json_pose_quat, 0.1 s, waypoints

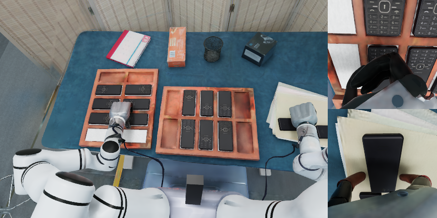R 368 -419 26, 1 -26 -97, 100 2 0, 65, tips -6 81 134, -13 139 147, -18 83 83, -33 84 73, -48 86 62. L 360 290 37, 1 -20 -98, 100 5 0, 66, tips 12 82 131, 27 137 147, 33 80 94, 46 78 77, 62 74 66. Camera 3 2 889, 43 15 -89, 9 -99 -12
{"right": {"position": [0.368, -0.419, 0.026], "rotation": [0.094, 0.693, 0.709, -0.090], "gripper": 0.065, "thumb": [-0.006, 0.081, 0.134], "index": [-0.013, 0.139, 0.147], "middle": [-0.018, 0.083, 0.083], "ring": [-0.033, 0.084, 0.073], "little": [-0.048, 0.086, 0.062]}, "left": {"position": [0.360, 0.290, 0.037], "rotation": [0.072, 0.687, 0.719, -0.068], "gripper": 0.066, "thumb": [0.012, 0.082, 0.131], "index": [0.027, 0.137, 0.147], "middle": [0.033, 0.080, 0.094], "ring": [0.046, 0.078, 0.077], "little": [0.062, 0.074, 0.066]}}

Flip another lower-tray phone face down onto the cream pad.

{"right": {"position": [0.368, -0.419, 0.030], "rotation": [0.091, 0.692, 0.711, -0.088], "gripper": 0.073, "thumb": [-0.006, 0.082, 0.133], "index": [-0.013, 0.138, 0.147]}, "left": {"position": [0.361, 0.290, 0.036], "rotation": [0.072, 0.688, 0.719, -0.067], "gripper": 0.032, "thumb": [0.011, 0.086, 0.128], "index": [0.027, 0.131, 0.147]}}
